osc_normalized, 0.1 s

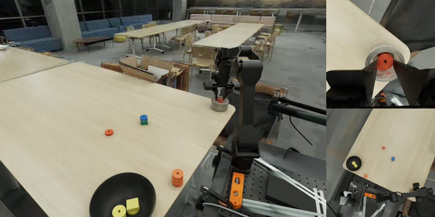R 96 -374 53, -1 0 -100, -97 -25 0, 31. Camera 159 538 515, 23 -82 -52, -96 -27 0

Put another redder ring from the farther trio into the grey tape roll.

[0.000, 0.000, 0.000, 0.008, 0.000, 0.000, 1.00]
